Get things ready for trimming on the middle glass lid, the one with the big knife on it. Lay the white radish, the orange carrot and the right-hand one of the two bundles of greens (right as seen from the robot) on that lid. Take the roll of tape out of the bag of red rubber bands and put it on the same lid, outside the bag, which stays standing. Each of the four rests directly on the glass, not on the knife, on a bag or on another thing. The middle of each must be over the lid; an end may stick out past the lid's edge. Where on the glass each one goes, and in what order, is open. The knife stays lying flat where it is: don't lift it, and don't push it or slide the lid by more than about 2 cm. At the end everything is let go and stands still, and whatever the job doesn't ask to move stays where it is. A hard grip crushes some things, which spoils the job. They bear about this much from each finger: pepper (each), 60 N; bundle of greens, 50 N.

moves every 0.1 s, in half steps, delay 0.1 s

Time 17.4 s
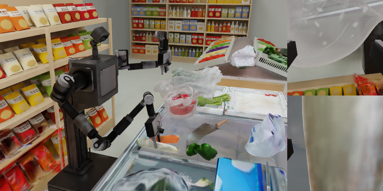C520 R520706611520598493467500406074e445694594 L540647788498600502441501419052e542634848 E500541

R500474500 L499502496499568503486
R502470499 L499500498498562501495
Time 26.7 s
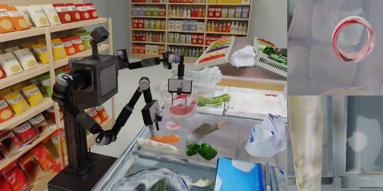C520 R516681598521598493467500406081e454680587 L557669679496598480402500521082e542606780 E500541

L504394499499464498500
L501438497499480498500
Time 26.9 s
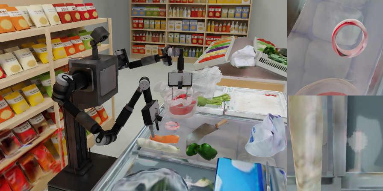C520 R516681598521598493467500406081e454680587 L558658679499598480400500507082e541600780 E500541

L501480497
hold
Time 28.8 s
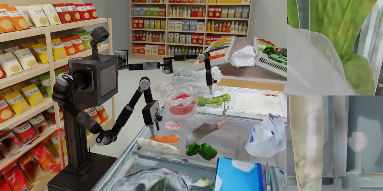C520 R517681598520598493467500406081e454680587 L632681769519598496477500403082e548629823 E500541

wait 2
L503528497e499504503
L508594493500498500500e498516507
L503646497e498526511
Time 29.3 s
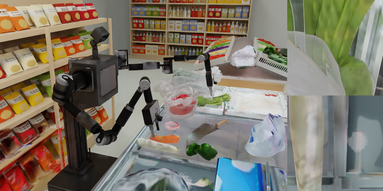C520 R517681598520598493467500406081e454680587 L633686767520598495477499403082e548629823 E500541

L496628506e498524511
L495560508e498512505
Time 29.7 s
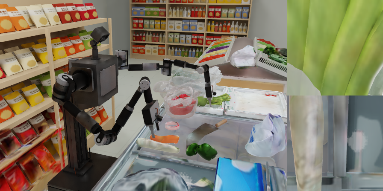C520 R517681598520598493467500406081e454680587 L633706768519598496478500402082e548633825 E500541

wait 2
L500500500500498500494
L500500500500498500494
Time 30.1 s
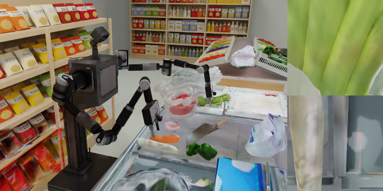C520 R517681598520598493467500406081e454680587 L633706768519598496478500402080e548633825 E500541

L500500500500500500487
L500500500500500500487
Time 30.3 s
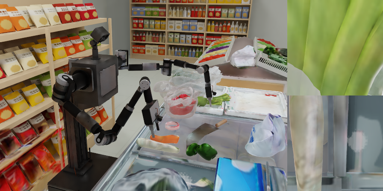C520 R517681598520598493467500406081e454680587 L633706768519598496478500402074e548633825 E500541

L500500500500500500487
L500500500500500500487
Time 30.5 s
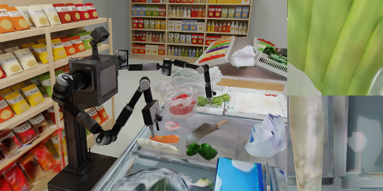C520 R517681598520598493467500406081e454680587 L633706768520598496478500402064e548633825 E500541

L500500500500500500487
L500500500500500500487
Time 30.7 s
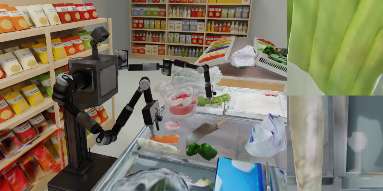C520 R517681598520598493467500406081e454680587 L633706768520598496478500402059e548633825 E500541

L500500500500500500487
L500500500500500500487
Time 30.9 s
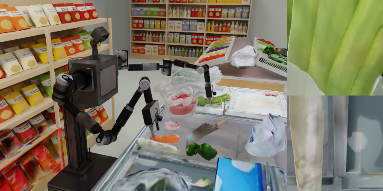C520 R517681598520598493467500406081e454680587 L633706768519598496478500402057e548633825 E500541

L500500500500500500494
L500500500500500500494
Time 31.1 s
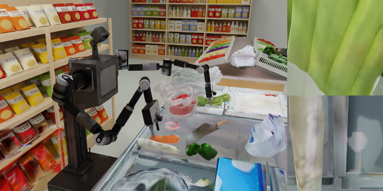C520 R517681598520598493467500406081e454680587 L633706768519598496478500402057e548633825 E500541

L500472500500500500494
L500444500500500500504
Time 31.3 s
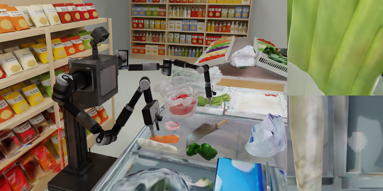C520 R517681598520598493467500406081e454680587 L633705768519598496478500402057e548632825 E500541

L502412499
L501392497
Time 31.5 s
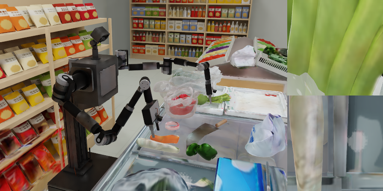C520 R517681598520598493467500406081e454680587 L633698768519598496479500402057e548629825 E500541

L503384497
L503384497
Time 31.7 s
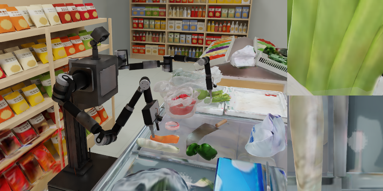C520 R517681598520598493467500406081e454680587 L633687768519598496478500402057e548624824 E500541

L504386499
L503384497
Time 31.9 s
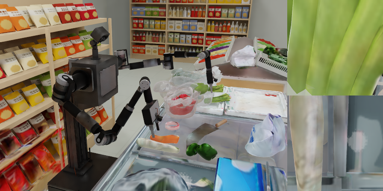C520 R516681598520598493467500406081e454680587 L633675768519598496478500402057e548618822 E500541

L499384492
L495386487500502500500
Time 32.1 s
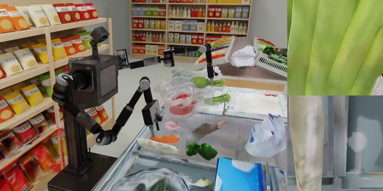C520 R517681598520598493467500406081e454680587 L633663768519598496479500402057e548612819 E500541

L481394473499504503500
L471400458
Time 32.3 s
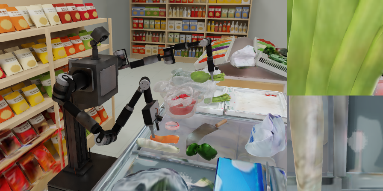C520 R517681598520598493467500406081e454680587 L632652767518598496478500402057e547606814 E500541

L458414441500502500500
L447426428501504502500
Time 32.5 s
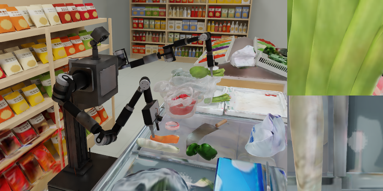C520 R517681598520598493467500406081e454680587 L628642762517598496477500403057e546600809 E500541

L444434427
L446436424498504501500
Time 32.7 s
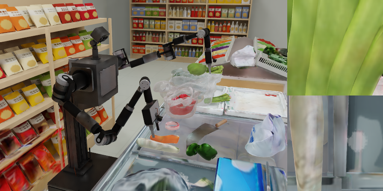C520 R516681598520598493467500406081e454680587 L622635754516599495476500403057e544596805 E500541

L444438425
L443438423499504503500
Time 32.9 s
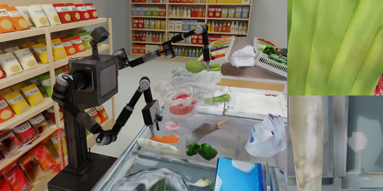C520 R516681598520598493467500406081e454680587 L617629746516599495475499403057e543592800 E500541

L468464454
L491488486
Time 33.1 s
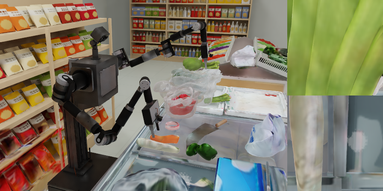C520 R516681598520598493467500406081e454680587 L611623739515599494473498404057e541589795 E500541

hold
hold
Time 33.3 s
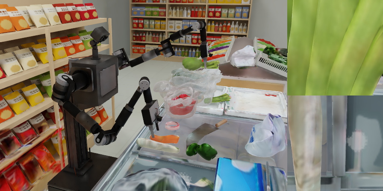C520 R516681598520598493467500406081e453680587 L611622737514599494472498404057e540588793 E500541

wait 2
L496522472e500510483
L480586398504502500500e502538444
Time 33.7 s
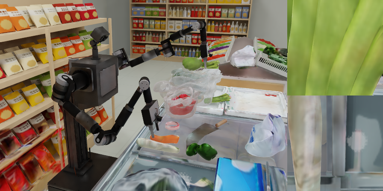C520 R516681598520598493467500406081e453680587 L611623737515599494473498404057e541589793 E500541

L447670311507508502500e497574392
L393738250508512505500e486606360
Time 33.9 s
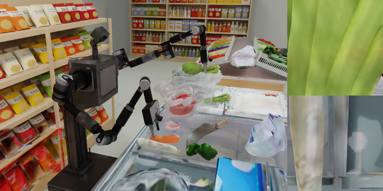C520 R517681598520598493467500406081e454680587 L608634724515599495473499404057e540594786 E500541

L416656346505510507500e488570411
L376670342501512508500e475580411
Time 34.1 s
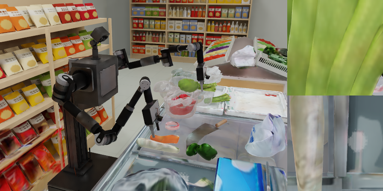C520 R516681598520598493467500406081e454680587 L598656700513599497469501405057e539604773 E500541

L301732285495512510500e452614381
L342666357500514511500e461582414
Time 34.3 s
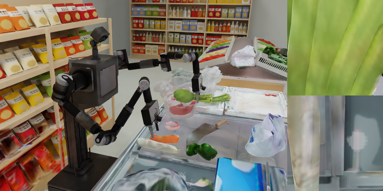C520 R516681597520598493466500406081e453680586 L584675682511599495467499406057e537611764 E500541

L341634391499512513500e456568429
L309644378495508515500e445576425
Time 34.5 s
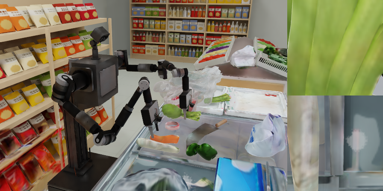C520 R515681596520598492466500406081e453680586 L567692667506600494462497408057e532621754 E500541

L326614409497510514500e452562441
L432542468500504504500e481524479
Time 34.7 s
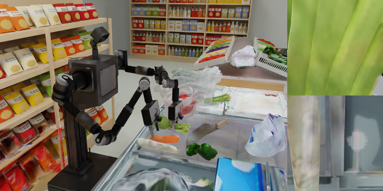C520 R516681597520598493466500406081e453680586 L546706655500600492459493409057e527628748 E500541

L488508496
hold
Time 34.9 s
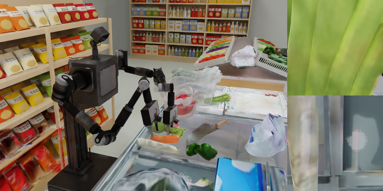C520 R515681596520598492466500406081e453680586 L541709652499600492458492410057e525630745 E500541

hold
hold
L500498500500500500525
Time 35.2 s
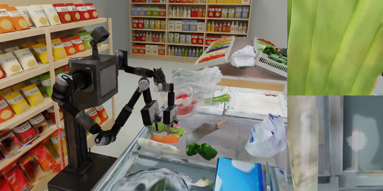C520 R515681596520598492466500406081e453680586 L541709652499600492458492410057e525630745 E500541

L500496500500500500525
L500478500498500501508
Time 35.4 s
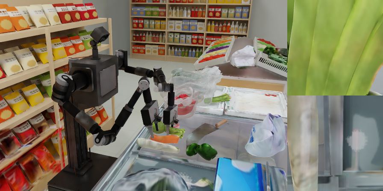C520 R515681596520598492466500406081e453680586 L542709652499600492458492410078e525630745 E500541

L500460500
L502424499
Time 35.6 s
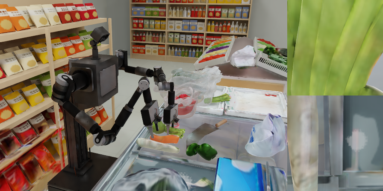C520 R515681596520598492466500406081e453680586 L542706652499600492458492410082e525628746 E500541

L500398500
L502388499
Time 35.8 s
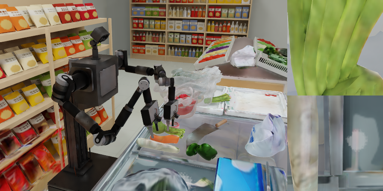C520 R515681596520598492466500406081e453680586 L542697653499600492458492410082e526624746 E500541

L501388497e484430491
L500434496e486454492
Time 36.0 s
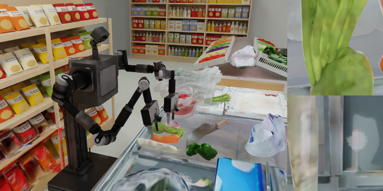C520 R515681596520598492466500406081e453680586 L542686653499600491458492409082e525618746 E500541

L504480499
hold
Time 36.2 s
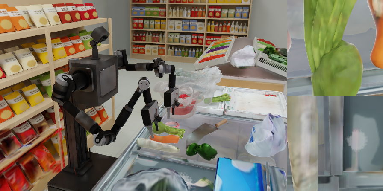C520 R515681596520598492466500406081e453680586 L542680652499600491458491409082e524613745 E500541

hold
hold
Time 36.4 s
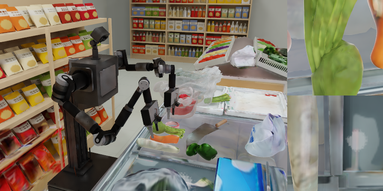C520 R515681596520598492466500406081e453680586 L542680652499600491458491410082e524613745 E500541

hold
hold
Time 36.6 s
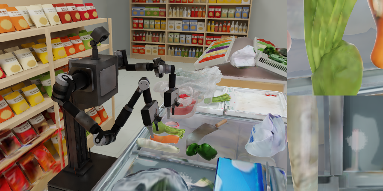C520 R515681596520598492466500406081e453680586 L542680652499600491458491410082e524613745 E500541

hold
hold
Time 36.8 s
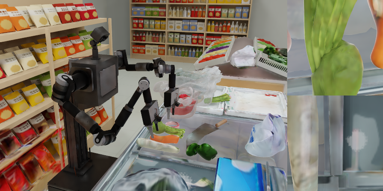C520 R515681596520598492466500406081e453680586 L542680652499600491458491410082e524613745 E500541

hold
hold
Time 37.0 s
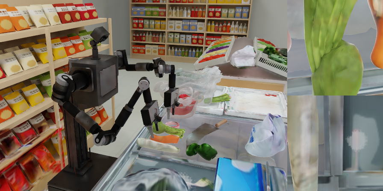C520 R515681596520598492466500406081e453680586 L542680652499600491458491410082e524613745 E500541

hold
hold
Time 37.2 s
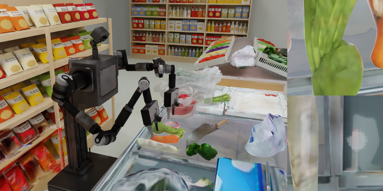C520 R515681596520598492466500406081e453680586 L542680652499600491458491410082e524613745 E500541

hold
hold
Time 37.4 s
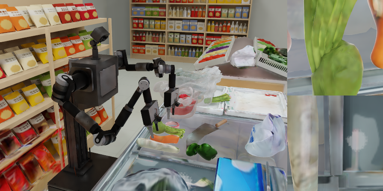C520 R515681596520598492466500406081e453680586 L542680652499600491458491410082e524613745 E500541

done
